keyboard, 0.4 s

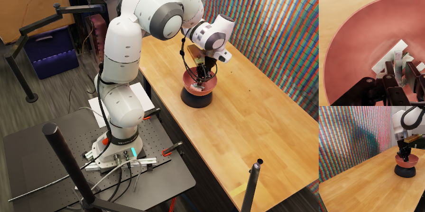R 201 971 917, -23 96 -15, -25 9 96, 18. Camera 1079, 0 79 62, 100 0 0

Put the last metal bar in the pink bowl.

> r44 x1
